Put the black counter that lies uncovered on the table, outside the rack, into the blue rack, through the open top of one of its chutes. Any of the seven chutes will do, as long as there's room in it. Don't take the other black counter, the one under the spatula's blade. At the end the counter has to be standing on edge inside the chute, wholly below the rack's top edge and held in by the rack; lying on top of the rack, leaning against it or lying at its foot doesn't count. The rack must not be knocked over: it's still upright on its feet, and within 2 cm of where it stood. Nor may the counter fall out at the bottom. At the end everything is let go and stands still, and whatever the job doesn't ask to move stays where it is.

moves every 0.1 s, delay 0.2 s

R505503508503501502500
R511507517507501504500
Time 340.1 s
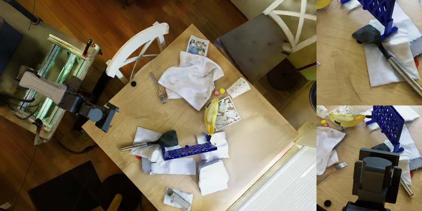C587 R449806245567568469457501410075

R518514533512503508500
R521527545517504515500
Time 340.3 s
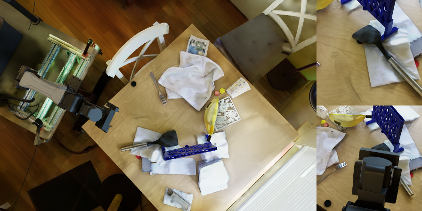C587 R450805246568567469457502410075

R518541558520507522491
R513547564520510527491
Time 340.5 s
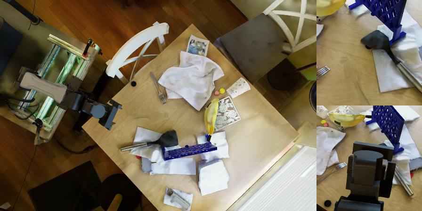C587 R455803251569567473459506409075

R505550567517512530494
R500550567514513531500
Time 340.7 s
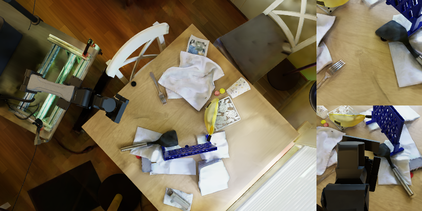C587 R460806258566572478459510409067

R492554564511514533493
R488557561508514534500
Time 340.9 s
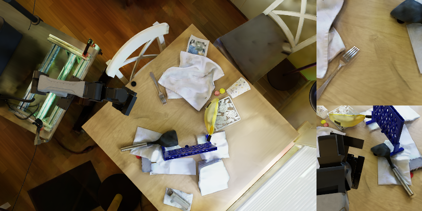C587 R466813273555582486456514411060

R482559550507513535500
R478558540506511534500
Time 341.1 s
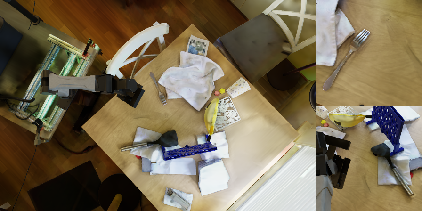C587 R468819284544589489452513414055

R476549524506510530500
R476541516506507525500
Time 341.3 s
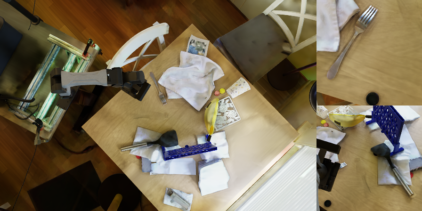C587 R469827293530595491447509416055

R479528510506505519500
R482521507506503515500
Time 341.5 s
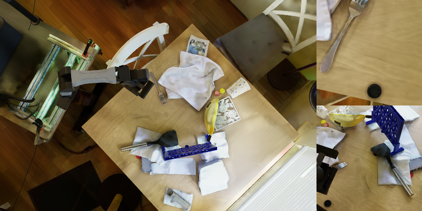C587 R467835296519598492443504418054

R485514505504503512500
R486512502503502511500
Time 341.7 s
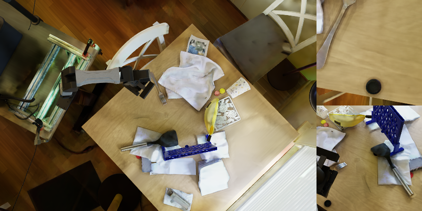C587 R466837297514599493441503419054

R487510501502502510500
R486511500502502510500
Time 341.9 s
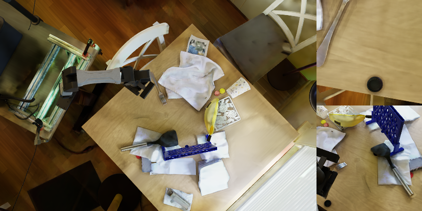C587 R466838298512599495441503419054

R486511500501502510500
R486511500501502510500
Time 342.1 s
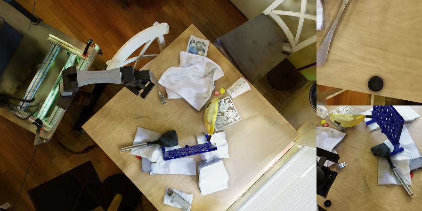C587 R466838299512599496441504419054

R488510500501501508500
R492506500501501505500
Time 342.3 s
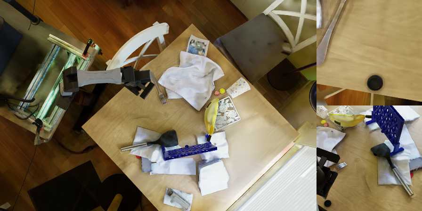C587 R465839299509600496440502420054

R496501500
R498501500
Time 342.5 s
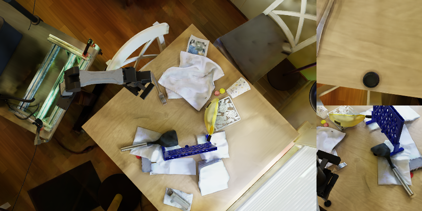C587 R463841299505600497440500420054

hold
hold
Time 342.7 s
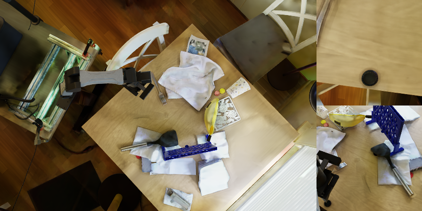C587 R463841299503600497439500421054

hold
R502512498
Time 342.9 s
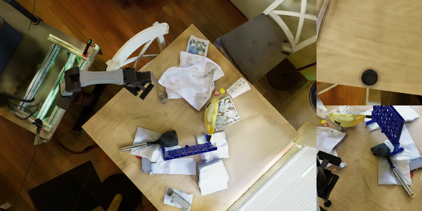C587 R463841299503600497439500421054

R504522497
R505537496
R509549495
R511550497
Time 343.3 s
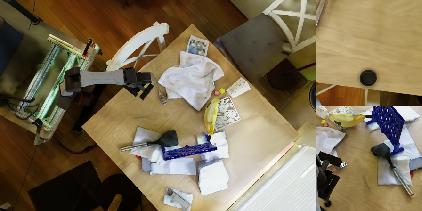C587 R462843298501600497439499421054

R515546498500498495500
R516536499500498493500
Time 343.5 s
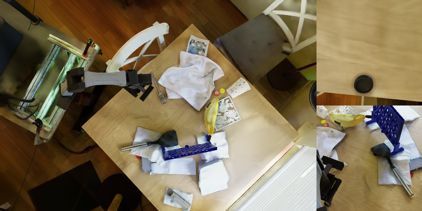C587 R461850297498600497438496421054

R516529500500498493500
R514521499500498493500
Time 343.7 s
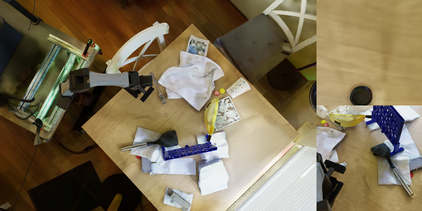C587 R461857297497600497438495422054

R512518499500498494500
R509514499500498495500
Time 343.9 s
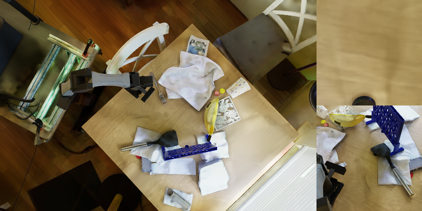C587 R462861297498600497438496422054

R508513499500498496500
R506510499500498497500
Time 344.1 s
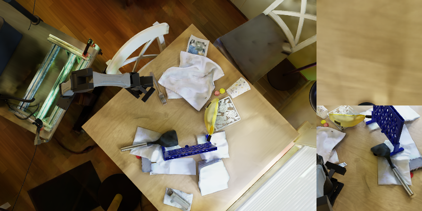C587 R463862297500600497438497422054

R505509499500498497500
R505507499500498497500
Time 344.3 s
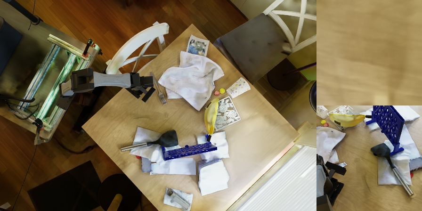C587 R463863297500600497438498422054

R504506499500498497500
R504506499500498497500
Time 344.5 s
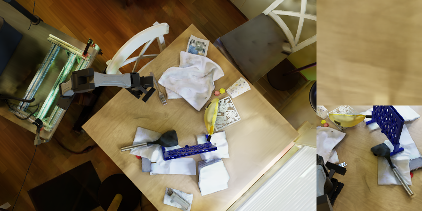C587 R464864297501600497438498422054

R504506499500498498500
R504504499
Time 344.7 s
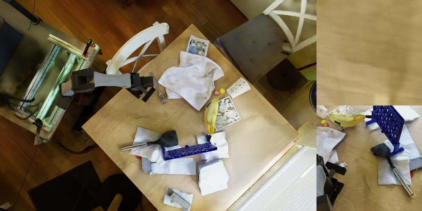C587 R464864297501600497438498422054

R504503499
R503502499
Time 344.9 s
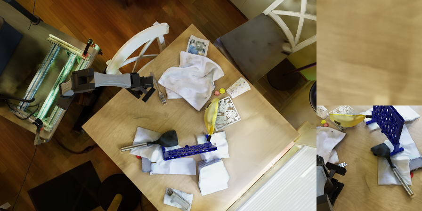C587 R464865297501600497438499421054

hold
hold
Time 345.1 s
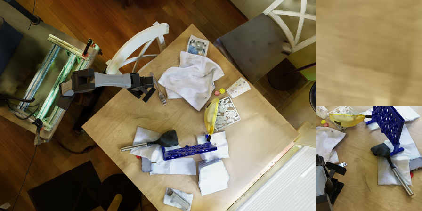C587 R465865297503600497439499421054

hold
hold
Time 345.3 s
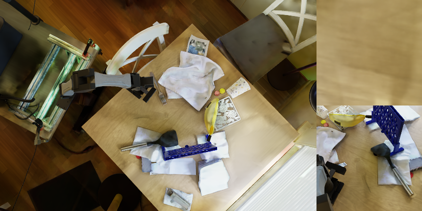C587 R465865297503600497439500421054

hold
hold
hold
R499501500
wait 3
R499505500
R499506500
R499508500500500500495
R501507500500500499495
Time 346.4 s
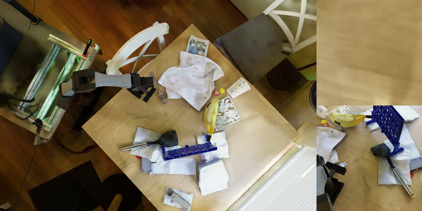C587 R465866297502600497439499420054

R501505500499500499490
R500504500499500499490
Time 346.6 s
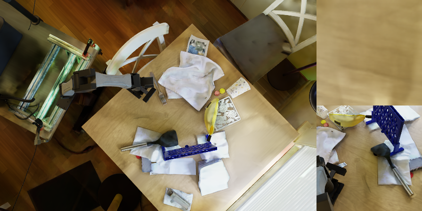C587 R464867297502600497439499420052

R500504500499500499495
R500504500498500500490
